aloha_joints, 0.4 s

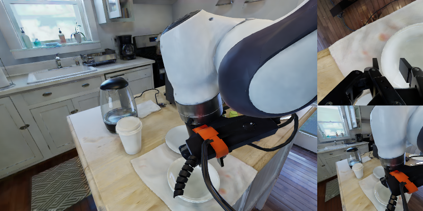R joints 18 15 10 -129 -14 130 67, 433 207 77, -13 -22 -97, 45 86 -26, 39. Camera 289 477 404, 71 -53 -46, -63 -78 -6
[0.319, 0.259, 0.179, -2.251, -0.242, 2.269, 1.163, 0.44]

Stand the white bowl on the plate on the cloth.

[0.317, 0.299, 0.180, -2.192, -0.254, 2.230, 1.200, 0.44]
